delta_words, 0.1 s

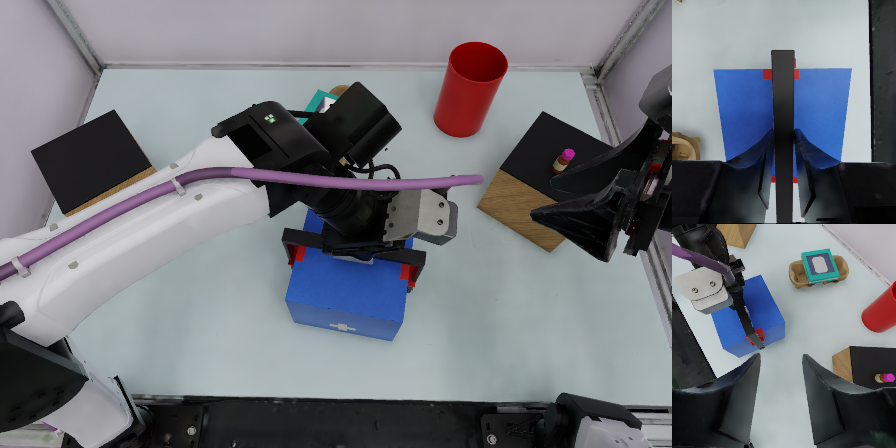R 218 372 218, -75 38 55, 59 0 81, 45. L 37 514 227, 54 84 -7, -19 4 -98, 20. Camera 707, -1 89 45, 100 1 0

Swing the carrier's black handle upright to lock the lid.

R right 0 tipaway 0 open 1 L right 1 down 1 away 3 tipnear 2 cw 1 close 6
